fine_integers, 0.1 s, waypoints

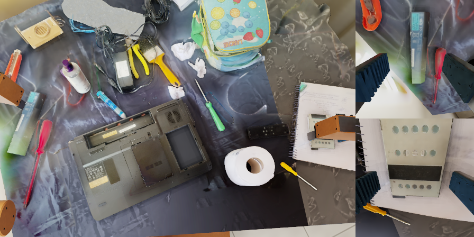R 475 -477 63, 3 0 -100, -11 -99 0, 88. L 595 449 124, 0 0 -100, -25 -97 0, 66. Camera 336 48 800, 28 -8 -96, -5 -100 7
47496,-47669,6309,-31340,1658,-505,8782,59510,44871,12383,31156,-3876,7,6621

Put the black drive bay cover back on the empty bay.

47486,-47107,11477,-31355,1664,-566,8800,59594,44915,12428,31194,-3867,42,6575
